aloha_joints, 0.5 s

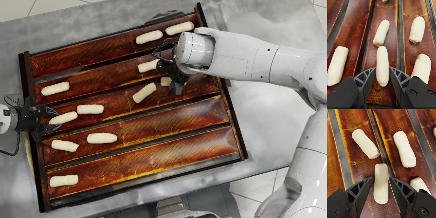R joints 7 -51 -31 -90 63 43 30, 450 -116 70, 8 23 -97, 95 -30 0, 41. L joints 59 -33 -56 -77 -4 7 -80, 419 299 44, 5 -50 -86, -100 -9 0, 38. Camera 153 -6 940, 24 -6 -97, -24 -97 0
[1.023, -0.569, -0.982, -1.345, -0.074, 0.125, -1.404, 0.43, 0.119, -0.890, -0.547, -1.574, 1.094, 0.758, 0.528, 0.45]

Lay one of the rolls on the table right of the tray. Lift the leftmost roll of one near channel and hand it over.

[1.022, -0.569, -0.980, -1.348, -0.070, 0.129, -1.404, 0.31, 0.117, -0.889, -0.548, -1.572, 1.093, 0.757, 0.532, 0.34]
